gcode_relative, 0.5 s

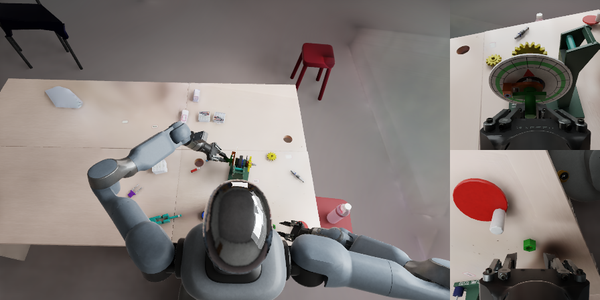R 203 -230 44, 36 62 -70, -87 50 0, 43. L 513 17 117, -3 -70 -71, -98 17 -12, 18. Camera -116 27 1247, 52 0 -85, 2 -100 1

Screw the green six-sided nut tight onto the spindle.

T1 G91 G1 X6.4 Y11.9 Z-20.2 A-0.4 B-0.1 C-0.5 S42.3
T2 G91 G1 X0.0 Y0.0 Z0.0 A0.0 B0.0 C0.0 S0.0
